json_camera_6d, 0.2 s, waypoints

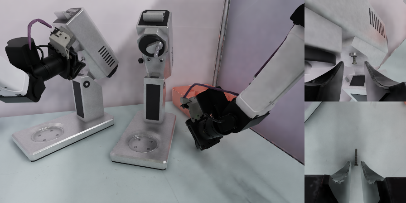R 161 143 652, -16 30 94, 88 -39 28, 15. L -255 -141 665, 45 -53 72, 83 55 -10, 31. Camera 399, 2 -92 -38
{"right": {"position": [0.161, 0.143, 0.652], "rotation": [-0.445, -0.873, 0.201, 0.881, -0.385, 0.276], "gripper": 0.015}, "left": {"position": [-0.255, -0.141, 0.665], "rotation": [0.342, -0.638, -0.690, 0.825, 0.555, -0.104], "gripper": 0.031}}

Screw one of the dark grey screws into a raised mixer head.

{"right": {"position": [0.161, 0.143, 0.652], "rotation": [-0.445, -0.873, 0.201, 0.881, -0.385, 0.276], "gripper": 0.015}, "left": {"position": [-0.254, -0.141, 0.665], "rotation": [0.339, -0.638, -0.692, 0.825, 0.555, -0.107], "gripper": 0.032}}
